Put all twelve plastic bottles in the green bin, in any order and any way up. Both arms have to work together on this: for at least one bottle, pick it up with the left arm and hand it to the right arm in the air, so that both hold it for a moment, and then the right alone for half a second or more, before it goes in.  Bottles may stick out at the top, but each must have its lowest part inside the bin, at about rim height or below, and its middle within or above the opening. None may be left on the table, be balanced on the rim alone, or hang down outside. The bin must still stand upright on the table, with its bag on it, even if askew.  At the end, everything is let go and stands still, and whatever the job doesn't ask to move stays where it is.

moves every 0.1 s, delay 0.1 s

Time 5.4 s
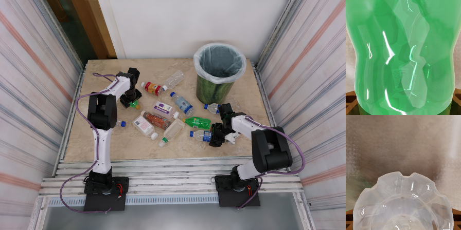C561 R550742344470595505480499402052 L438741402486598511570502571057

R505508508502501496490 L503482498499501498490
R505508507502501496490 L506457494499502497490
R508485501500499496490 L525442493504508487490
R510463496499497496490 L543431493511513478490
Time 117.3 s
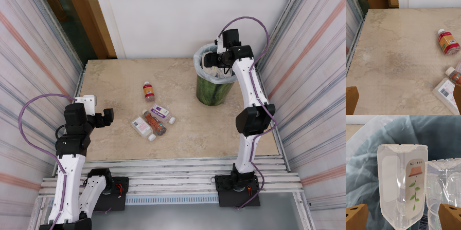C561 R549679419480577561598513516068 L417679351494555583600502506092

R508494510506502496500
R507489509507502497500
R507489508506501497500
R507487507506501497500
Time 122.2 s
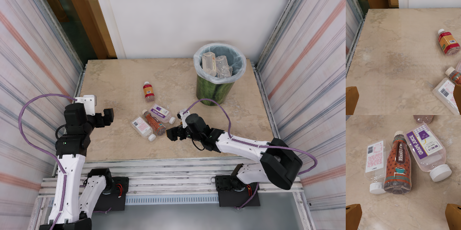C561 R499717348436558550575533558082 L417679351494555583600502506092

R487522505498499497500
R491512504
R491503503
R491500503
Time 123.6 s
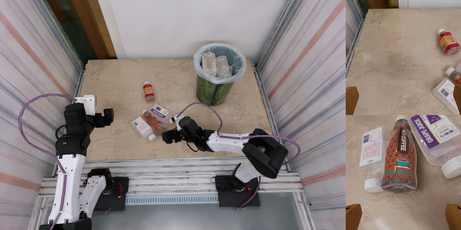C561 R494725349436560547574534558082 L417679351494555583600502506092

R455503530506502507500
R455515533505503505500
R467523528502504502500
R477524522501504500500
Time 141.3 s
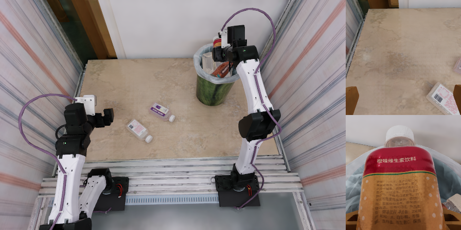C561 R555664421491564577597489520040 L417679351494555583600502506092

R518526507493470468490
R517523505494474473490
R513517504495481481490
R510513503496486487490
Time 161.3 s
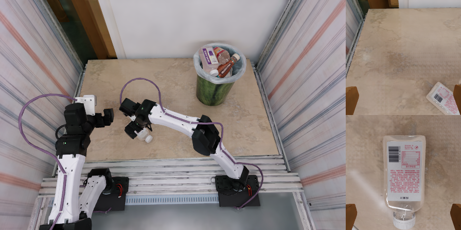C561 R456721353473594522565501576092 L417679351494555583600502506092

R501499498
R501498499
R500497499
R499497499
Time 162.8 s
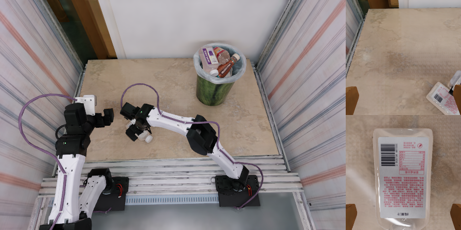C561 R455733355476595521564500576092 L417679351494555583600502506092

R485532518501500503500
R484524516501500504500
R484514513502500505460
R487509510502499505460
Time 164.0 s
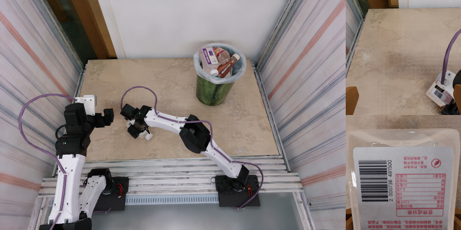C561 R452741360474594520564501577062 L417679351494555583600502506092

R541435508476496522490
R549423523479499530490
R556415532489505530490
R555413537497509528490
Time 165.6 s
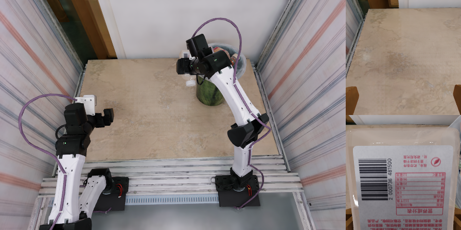C561 R518660398477570567597518515062 L417679351494555583600502506092

R569433543524528517490
R567435551528527517490
R565457553525525513490
R564484554519524508490
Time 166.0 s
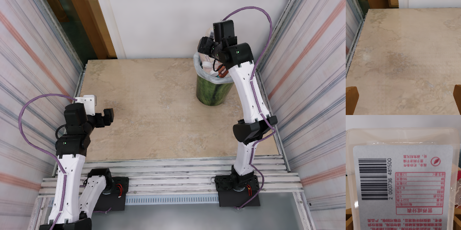C561 R542645412492553584595529490062 L417679351494555583600502506092

R544494536512516505490
R526493520508509504490
R509484506507504503490
R500479500508501503490
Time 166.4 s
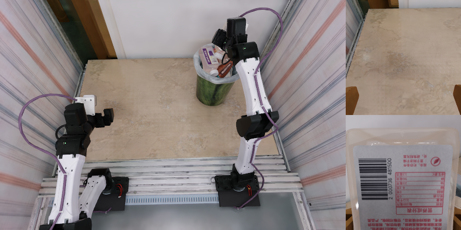C561 R557648423506548588592533476062 L417679351494555583600502506092

R498479499508501503490
R498479498507501503490
R498481497506501503490
R499482497506501503490
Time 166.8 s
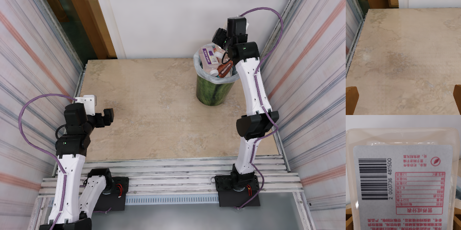C561 R558648424506546588591533477062 L417679351494555583600502506092

R499482497506501502490
R499484497505501502490
R499486495504500501490
R499488495
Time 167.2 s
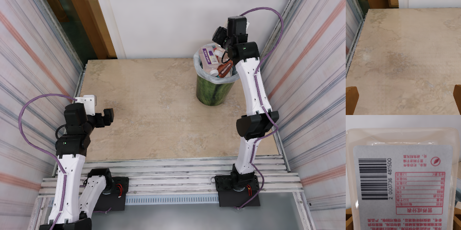C561 R558646425506544590591535477062 L417679351494555583600502506092

R499489494
R499491494
R500493495
R500496497
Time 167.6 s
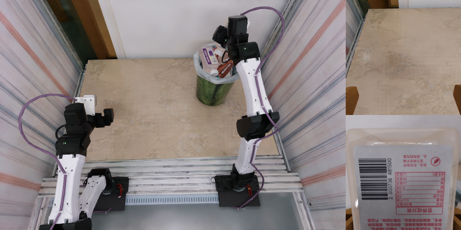C561 R557644424505542591590537478062 L417679351494555583600502506092

R500502500
R500507502
R500508502
R500508502
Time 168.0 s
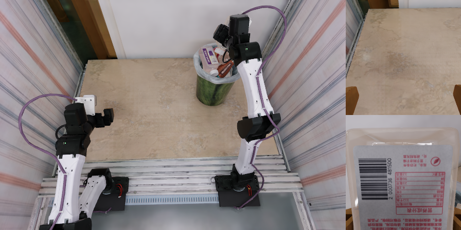C561 R557642423505541591590537478062 L417679351494555583600502506092

R500506502
R500503501
R500502501
R500502501
R500502501
R500502501
R508501496501504501490
R515499490504507502490
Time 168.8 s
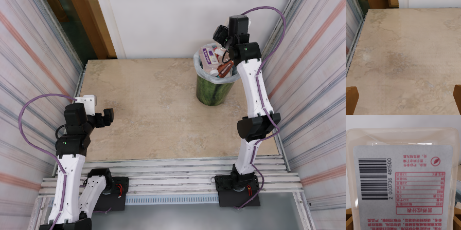C561 R557643423505542591590537478062 L417679351494555583600502506092

R524512481503511503490
R530515473504513504490
R530512475506513504490
R529509483507512504490
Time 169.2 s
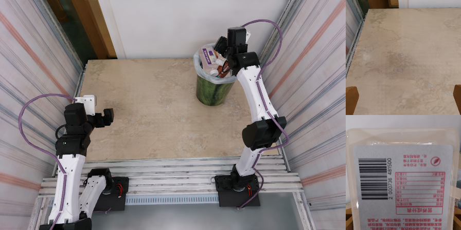C561 R562655416511547587589535470062 L417679351494555583600502506092

R522508491506510503490
R517511494504507502490
R512504496503505502518
R510495497504504502518
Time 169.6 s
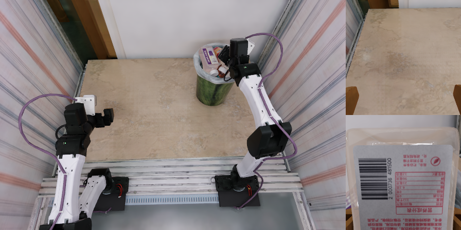C561 R567663413517547586586536463062 L417679351494555583600502506092

R508486498505504502516
R507487498505503501500
R507489497503503501500
R506490497503502501500
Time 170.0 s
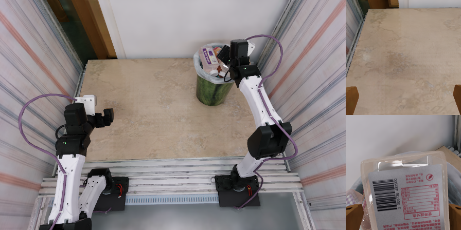C561 R567663413518546587585538463078 L417679351494555583600502506092

R503499499500501500500
R499508503497499499500
R497511504496499499500
R497511504496499499500
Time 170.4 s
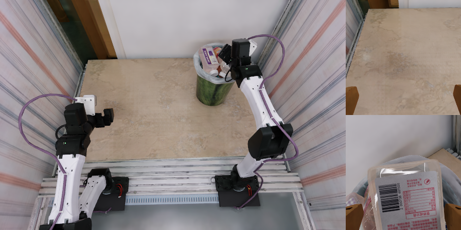C561 R568661412518545588584539463078 L417679351494555583600502506092

R497511504496499499500
R497511504496499499500
R497511504496499499500
R497511504497499499500
R498510504497499500500
R499508502
R499504501
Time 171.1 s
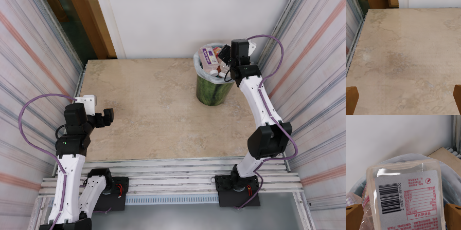C561 R568663413519546587584538462078 L417679351494555583600502506092

R498501500
R498500500
hold
hold
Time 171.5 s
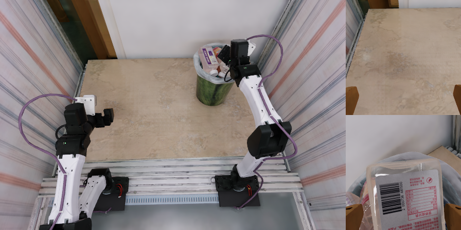C561 R568663413519547586584537462078 L417679351494555583600502506092

hold
R491502484495494497500
R483504469490489493500
R476496445488481491500
R470484425490475491500
R477482407492471488514
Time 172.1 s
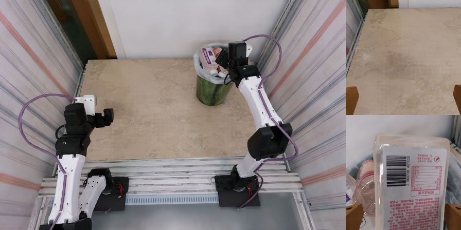C561 R564665406513554583590529467078 L417679351494555583600502506092

R486490400493468486514
R501509400491470483508
R509523404490471482500
R511529412491474483500
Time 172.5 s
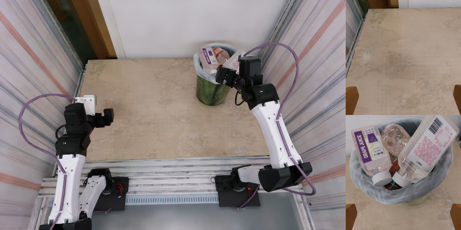C561 R561659377497557582598517493092 L417679351494555583600502506092

R512527418493476484500
R511510445500486489500
R512495469507495492500
R507495489506498496500
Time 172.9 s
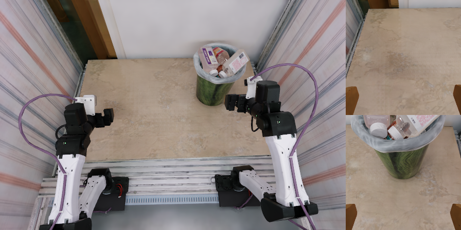C561 R567661355491559580600503509092 L417679351494555583600502506092

R503501496503499498500
R501504499
R499504499
R499504499
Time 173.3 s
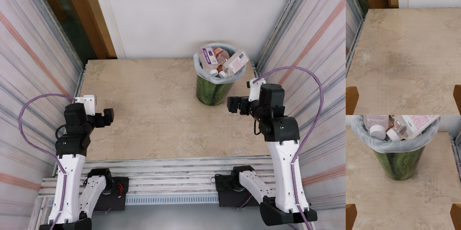C561 R568660354492557582600500509092 L417679351494555583600502506092

R500503499
hold
R499496500503499500500
R499495501503499500500
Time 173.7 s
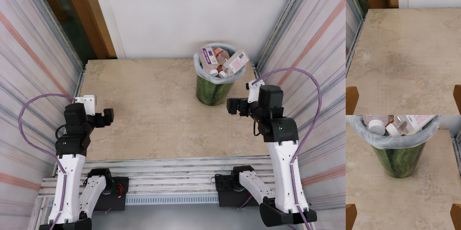C561 R568662353492558581600500510092 L417679351494555583600502506092

R499497502
hold
hold
hold
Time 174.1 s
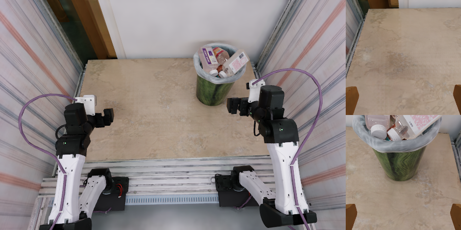C561 R568661353492556582599500510092 L417679351494555583600502506092

hold
hold
hold
hold
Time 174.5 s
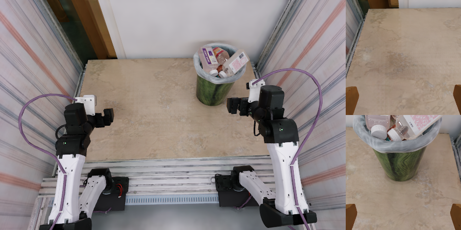C561 R568661353492556583599500510092 L417679351494555583600502506092

hold
hold
hold
hold
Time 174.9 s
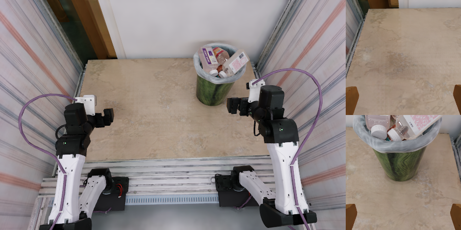C561 R568661353492556583599500510092 L417679351494555583600502506092

hold
hold
hold
hold
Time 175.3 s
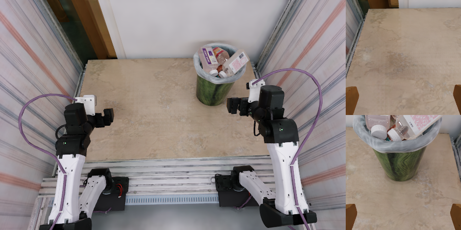C561 R568661353492556583599500510092 L417679351494555583600502506092

done
